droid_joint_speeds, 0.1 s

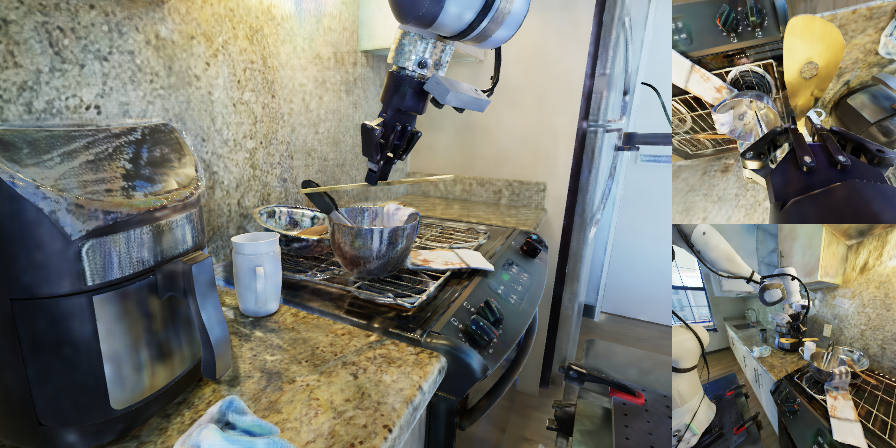R joints 118 20 -127 -140 33 143 -21, 525 -67 238, 32 1 -95, 18 98 7, 18. Camera 220 542 335, 52 -82 -25, -84 -54 0

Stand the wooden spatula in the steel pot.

[-0.40, -0.08, 0.04, 0.27, -0.34, -0.52, 0.19, 1.00]
